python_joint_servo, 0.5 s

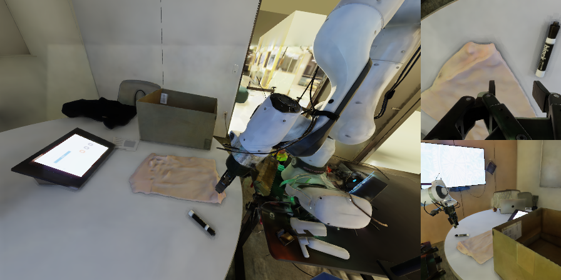R joints -7 0 35 -154 -34 158 86, 381 198 127, 20 -12 -97, 45 89 -2, 50. Camera 442 538 513, 3 -85 -52, -98 -13 15
arm.servo_j([-0.114, -0.002, 0.613, -2.692, -0.596, 2.752, 1.507])
arm.gripper.move(0.050)

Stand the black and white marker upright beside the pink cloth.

arm.servo_j([0.041, 0.384, 0.522, -2.380, -1.009, 2.636, 1.958])
